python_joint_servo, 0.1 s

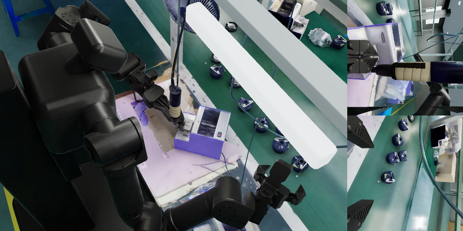R joints 2 -24 -34 -120 9 57 68, 489 -440 159, 75 32 -57, 40 -92 0, 108. L joints -50 59 -101 -115 42 -20 2, 312 -46 114, 33 -93 -18, -94 -33 -1, 3. Camera -82 -717 1238, 28 51 -82, 88 -48 0
right.servo_j([0.028, -0.418, -0.592, -2.094, 0.165, 0.991, 1.194])
right.gripper.move(0.108)
left.servo_j([-0.865, 1.031, -1.765, -2.006, 0.734, -0.352, 0.032])
left.gripper.move(0.003)

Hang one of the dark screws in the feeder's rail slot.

left.servo_j([-0.863, 1.027, -1.765, -2.001, 0.735, -0.349, 0.034])
left.gripper.move(0.000)
